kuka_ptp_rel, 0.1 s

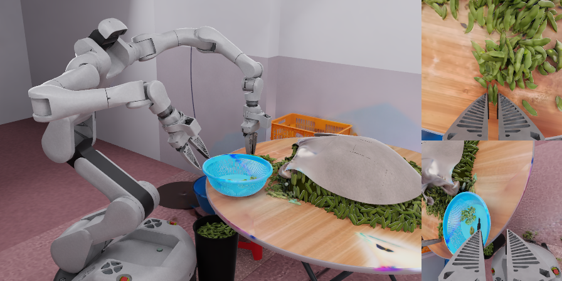R joints -31 -86 -17 -128 166 -29 -56, 465 -170 183, 37 40 -84, -21 -84 -50, 49. L joints -57 45 138 -73 -119 60 3, 507 360 19, 0 -1 -100, -24 -97 1, 18. Camera 1030 -1601 825, -33 88 -34, 94 35 0

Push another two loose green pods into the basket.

R: GRIP(49.8)
L: PTP_REL {A1 -2.67, A2 1.28, A3 -0.10, A4 -3.91, A5 -0.30, A6 0.72, A7 1.22}
L: GRIP(16.5)
